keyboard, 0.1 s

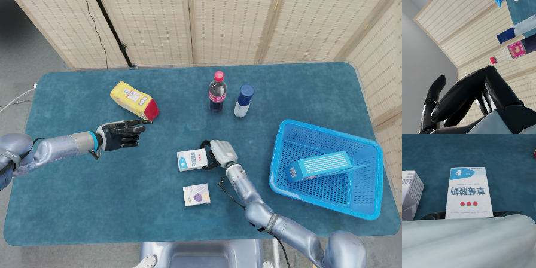R -5 852 216, -81 57 -10, -12 0 99, 61, tips -15 86 126, -27 136 141, -30 78 91, -45 81 82, -56 79 62. L -173 635 260, 92 -23 32, 2 84 54, 81, tips 14 78 133, 28 146 141, 27 78 85, 41 83 72, 58 79 64. Camera 875, -1 94 35, 100 2 0

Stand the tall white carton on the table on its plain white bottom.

R> r1 x46 L> z7
